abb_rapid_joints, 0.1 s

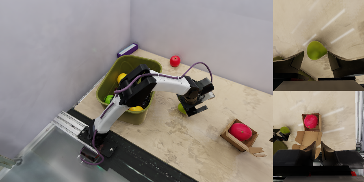R joints -16 81 75 -57 -12 8, 305 -349 193, 46 8 -88, -31 -92 -24, 21. L joints -42 127 100 -37 -11 2, 392 -3 46, 44 -14 -89, -62 -77 -18, 85. Camera -133 13 741, 55 31 -78, 50 -87 1
T_ROB_R: MoveAbsJ [-15.7,81.1,74.7,-57.3,-11.8,8.4], vmax, fine, tool0;
T_ROB_R: g_MoveTo 21.3;
T_ROB_L: MoveAbsJ [-42.0,127.5,99.7,-36.6,-11.1,1.7], vmax, fine, tool0;
T_ROB_L: g_MoveTo 84.8;

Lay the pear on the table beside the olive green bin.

T_ROB_R: g_MoveTo 21.1;
T_ROB_L: MoveAbsJ [-42.3,123.3,101.7,-43.1,-11.0,1.4], vmax, fine, tool0;
T_ROB_L: g_MoveTo 85.8;
